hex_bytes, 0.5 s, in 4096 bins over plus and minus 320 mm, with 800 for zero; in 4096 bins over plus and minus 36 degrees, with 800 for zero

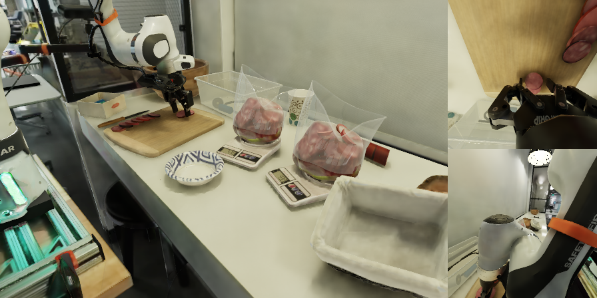R -171 382 1025, 12 98 14, -77 0 64, 67. Camera 416, -2 47 88, 100 3 0

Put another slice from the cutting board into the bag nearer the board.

7F37EE78A7FE8007F8DF3
